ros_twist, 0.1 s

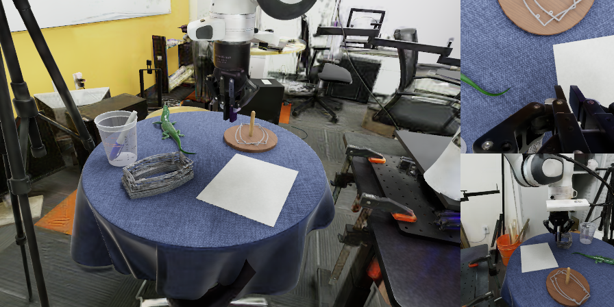R 519 -23 128, -3 -6 -100, -92 39 0, 14. Camera 413 556 378, 15 -84 -52, -98 -21 6

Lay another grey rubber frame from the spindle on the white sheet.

twist: {linear: {x: -0.132, y: -0.172, z: -0.008}, angular: {x: -0.09, y: 0.05, z: 0.52}}
gripper: {position: 0.014}
